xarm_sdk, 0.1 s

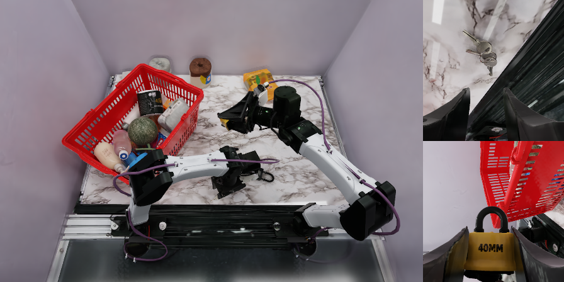R 278 -10 323, 39 89 -23, 2 -26 -96, 47. L 119 0 60, -2 -4 -100, -90 -42 4, 37. Camera -147 38 932, 49 -1 -87, 0 -100 1
right.set_servo_cartesian([277.8, -9.9, 322.9, -103.7, -6.9, -22.2])
right.set_gripper_position(381)
left.set_servo_cartesian([119.0, 0.2, 60.5, 178.0, -1.5, -64.8])
left.set_gripper_position(300)

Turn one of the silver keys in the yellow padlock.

right.set_servo_cartesian([278.0, -9.9, 320.0, -104.2, -6.8, -22.3])
right.set_gripper_position(0)
left.set_servo_cartesian([115.8, 5.2, 60.7, 177.8, -0.1, -64.8])
left.set_gripper_position(299)
